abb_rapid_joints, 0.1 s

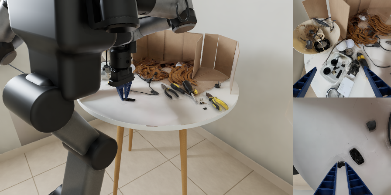R joints -85 -29 99 -116 115 -69 120, 203 -21 36, 0 -1 -100, 99 -12 0, 16. L joints 23 28 28 -142 -121 -65 -76, 332 312 193, 77 -23 -59, -26 -97 3, 101. Camera -418 -636 525, 69 54 -49, 62 -79 0
T_ROB_R: MoveAbsJ [-84.7,-29.4,99.5,-115.9,114.9,-69.0,120.4], vmax, fine, tool0;
T_ROB_R: g_MoveTo 16.2;
T_ROB_L: MoveAbsJ [22.8,28.2,28.3,-141.6,-120.6,-65.3,-76.1], vmax, fine, tool0;
T_ROB_L: g_MoveTo 101.0;

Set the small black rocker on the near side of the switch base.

T_ROB_R: MoveAbsJ [-84.1,-28.9,99.9,-115.2,115.5,-68.7,120.3], vmax, fine, tool0;
T_ROB_R: g_MoveTo 0.0;
